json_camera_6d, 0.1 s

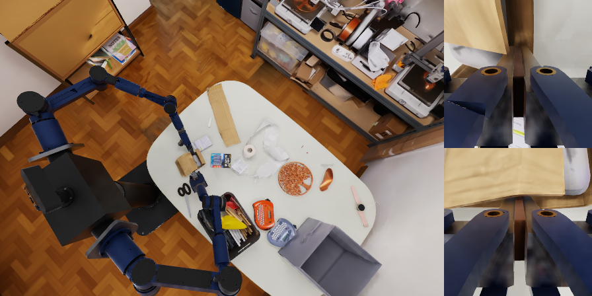R -168 146 1314, -28 -33 90, 88 -46 11, 0. L -181 30 1345, 27 73 63, -32 -55 77, 0. Camera 1341, 0 -21 -98
{"right": {"position": [-0.168, 0.146, 1.314], "rotation": [-0.379, -0.827, -0.416, 0.882, -0.459, 0.109], "gripper": 0.000}, "left": {"position": [-0.181, 0.030, 1.345], "rotation": [-0.907, 0.413, -0.082, -0.319, -0.548, 0.774], "gripper": 0.000}}

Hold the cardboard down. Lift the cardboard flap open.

{"right": {"position": [-0.177, 0.148, 1.298], "rotation": [-0.382, -0.824, -0.418, 0.881, -0.462, 0.106], "gripper": 0.000}, "left": {"position": [-0.181, 0.030, 1.345], "rotation": [-0.907, 0.413, -0.082, -0.319, -0.548, 0.774], "gripper": 0.000}}
